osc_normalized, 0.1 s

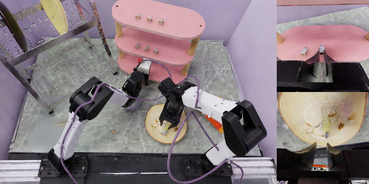R 181 -135 65, 3 7 -100, -43 -90 -7, 31. L 479 -53 63, 92 -36 -17, -36 -93 -1, 13. Camera -174 7 947, 51 -2 -86, -1 -100 1

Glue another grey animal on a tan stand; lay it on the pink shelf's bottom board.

[-0.001, -0.001, -0.004, 0.000, 0.000, 0.000, 0.27, -0.001, 0.001, -0.006, 0.000, 0.000, 0.000, 0.84]
